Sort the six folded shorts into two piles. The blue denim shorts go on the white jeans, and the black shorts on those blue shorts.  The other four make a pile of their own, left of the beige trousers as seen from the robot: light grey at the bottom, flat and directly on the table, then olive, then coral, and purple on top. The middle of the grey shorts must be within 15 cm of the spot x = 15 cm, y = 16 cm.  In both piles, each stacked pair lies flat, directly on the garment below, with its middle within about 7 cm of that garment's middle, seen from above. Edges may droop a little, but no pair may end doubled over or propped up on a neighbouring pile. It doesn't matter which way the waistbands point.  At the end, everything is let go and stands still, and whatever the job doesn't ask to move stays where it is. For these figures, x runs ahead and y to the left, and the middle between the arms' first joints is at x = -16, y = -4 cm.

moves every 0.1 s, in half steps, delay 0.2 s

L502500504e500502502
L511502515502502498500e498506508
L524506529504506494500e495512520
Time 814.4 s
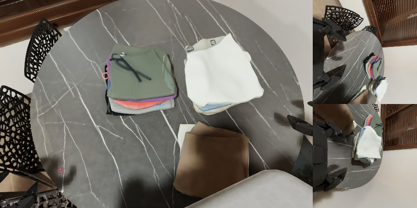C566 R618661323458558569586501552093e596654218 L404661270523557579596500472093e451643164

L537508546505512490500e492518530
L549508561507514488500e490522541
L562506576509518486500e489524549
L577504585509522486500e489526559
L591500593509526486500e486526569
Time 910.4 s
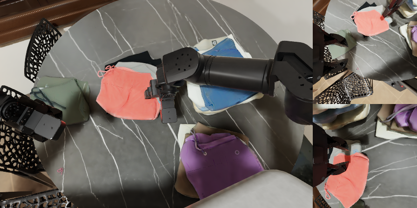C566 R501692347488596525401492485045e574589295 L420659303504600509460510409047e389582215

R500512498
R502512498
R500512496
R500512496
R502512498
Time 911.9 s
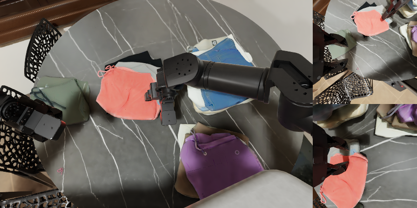C566 R501697347488596524401492485046e574595294 L420659303504600509460510409047e389582215

R500500498500500500460
R500498498500500500460
R498498498500500502462
R494500496500498502479
R498500498500500500490
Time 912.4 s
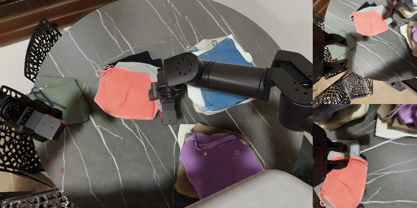C566 R502697347489596525401492485016e574595294 L420659303504600509460510409047e389582215

R498500498500500500490
R498500498500500500490
R498502500
R498506502
R498508502
R500500500
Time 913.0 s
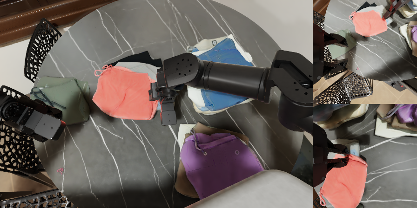C566 R501697347488596525401492485011e574595294 L420659303504600509460510409047e389582215

R500500500
hold
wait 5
R498496500e500496500
R496484496500496500490e504484502
R493466490502490502490e512466507
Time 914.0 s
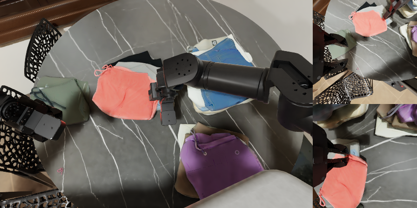C566 R501697347488596525401492485011e574595294 L420659303504600509460510409047e389582215

R491448481502484504490e522448507
R498436474502482502490e528434508
R506430462502480500490e532422504
R517428449500480500490e536410500
R530430436496480500490e541402492
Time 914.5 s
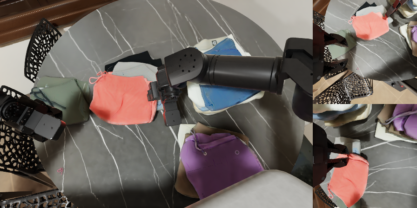C566 R499686342483596524404490474011e578584295 L420659303504600509460510409047e389582215

R544432424494482498490e545398485
R559436411492484496490e548396475
R568440400490486495490e550396467
R574444392488490495491e553400457
R577448384486494497491e553406451
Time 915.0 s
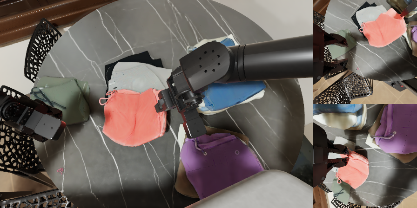C566 R508671322480597514409487460010e589561292 L420659303504600509460510409047e389582215

R577454380484496497491e551414445
R573458382484498497491e547426443
R565462386484500499491e546436441
R554466391486502501492e541446442
R546472403488502501492e535458448
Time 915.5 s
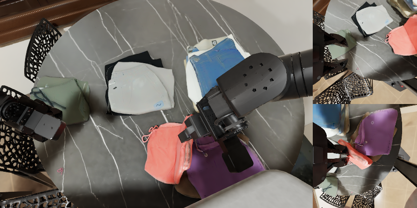C566 R525659291481598499411483459009e600541280 L420659303504600509460510409047e389582215

R535478418490502499492e529468458
R523484441492502500492e520478469
R514490465e513488481
R507494486e507494490
R502498498
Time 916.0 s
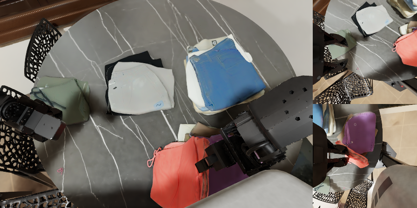C566 R534654270481598490410478462008e608532270 L420659303504600509460510409047e389582215

hold
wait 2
R512504505
R522510507
R526514508
R526514508502502498492
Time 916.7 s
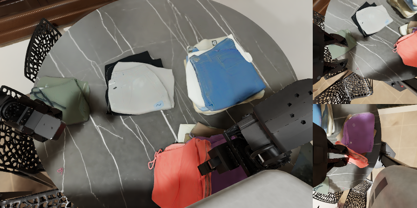C566 R536654269481598490410478462008e609532268 L420659303504600509460510409047e389582215

R528514506
R528512508504500498492
R526512508
R516508505
R516508505502502500492
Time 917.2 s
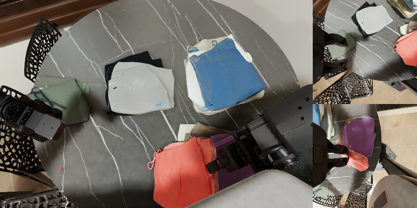C566 R542658271482598491410480462008e613534267 L420659303504600509460510409047e389582215

R522510507
R526514508504500498492
R526514508
R526514506
R528514508502502498492
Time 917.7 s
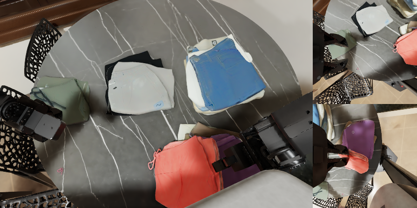C566 R547661272482598494410481461008e617535266 L420659303504600509460510409047e389582215

R528514508
R518508505
R518508503502500498493e526520494
R522510505e533526492
R524514505502502500493
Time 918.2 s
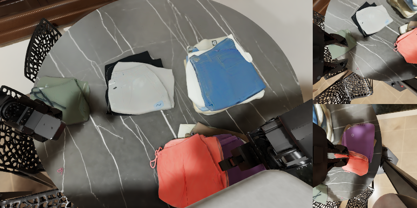C566 R553664274483598495409483461008e621537265 L420659303504600509460510409047e389582215

R528516506
R528514506502500498493
R528512508e533530488
R528514508502500498493e539538484
R516510505
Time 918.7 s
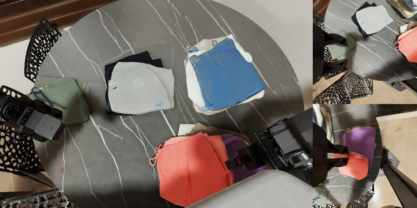C566 R559667275484599497409484461008e627542263 L420659303504600509460510409047e389582215

R516510503502502498493
R524512505
R528514506502500498493e539544480
R528514508504500498493e543554476
R521514509
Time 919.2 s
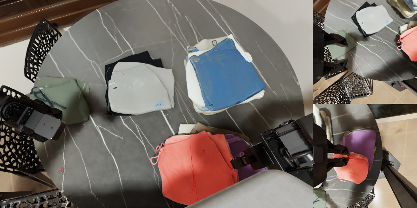C566 R565670277485599499409486461008e633548260 L420659303504600509460510409047e389582215

R524514507
R527514510502502498493e531546476
R518508507e533552476
R512510505
R520512507504500500493
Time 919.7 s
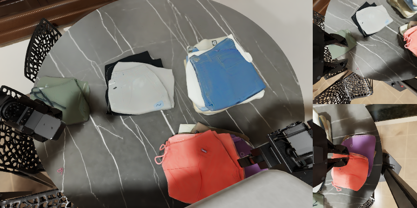C566 R571673278486599501409488460007e641558254 L420659303504600509460510409047e389582215

R528514508e526550469
R525512510e526556467
R523514511504502498493
R525514512
R526514508
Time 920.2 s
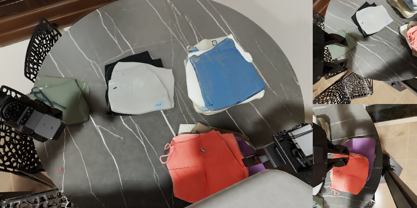C566 R576676280486599503409489460007e647570248 L420659303504600509460510409047e389582215

R518508507e511540477
R518508507502502498493e512546475
R520512507
R526516508504502498493
R526514508
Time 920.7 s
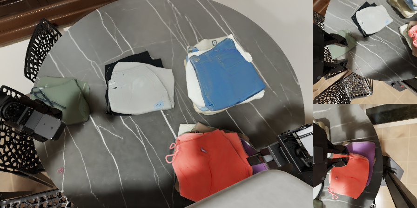C566 R581679281488599504409490460007e650578242 L420659303504600509460510409047e389582215

R525514510
R527512512504500498494
R527512510
R516508507
R508500506502502500522
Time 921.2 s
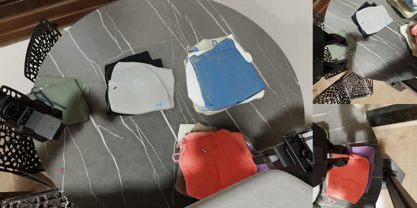C566 R588683282489599507409492460006e651584237 L420659303504600509460510409047e389582215

R502494504502500500528
R500490504502500500540
R500486504500500500527
R474452506500500500517
R451418511502500498507
